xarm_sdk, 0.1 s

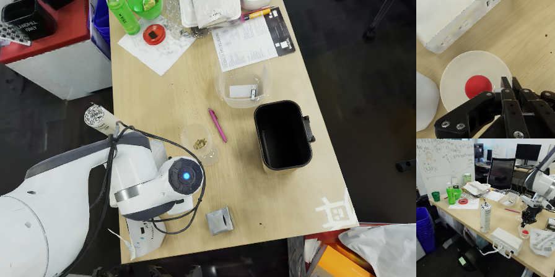R 490 -13 60, 10 43 -89, 87 -48 -13, 6. Camera 386 -284 825, 29 17 -94, 3 -99 -17
arm.set_servo_cartesian([489.8, -13.0, 59.9, -171.7, -25.3, 57.7])
arm.set_gripper_position(62)

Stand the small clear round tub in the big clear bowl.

arm.set_servo_cartesian([491.7, -13.3, 88.8, -172.4, -25.4, 57.3])
arm.set_gripper_position(0)
